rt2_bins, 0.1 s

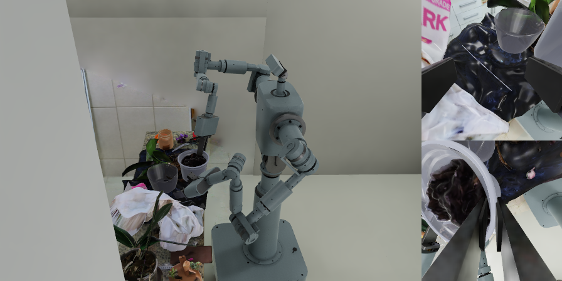R 395 148 184, 25 33 -91, -54 -73 -41, 9. L 485 351 146, 58 -50 -64, -65 -76 1, 88. Camera 499 1558 1219, -9 -82 -56, -99 11 0

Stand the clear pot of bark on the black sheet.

0 128 128 123 128 128 128 255 128 128 128 128 128 128 1
